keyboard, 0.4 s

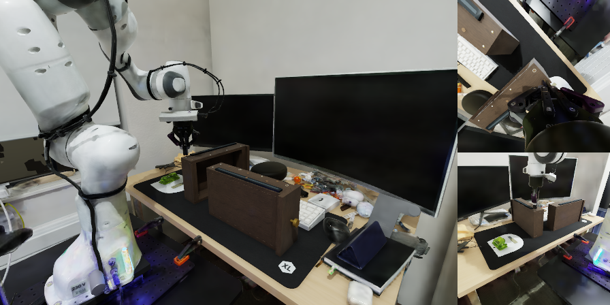R -186 271 905, 0 100 1, -100 0 2, 6. Camera 488, -1 29 96, 100 3 0

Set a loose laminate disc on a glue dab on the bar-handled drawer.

> d1 f7 x6
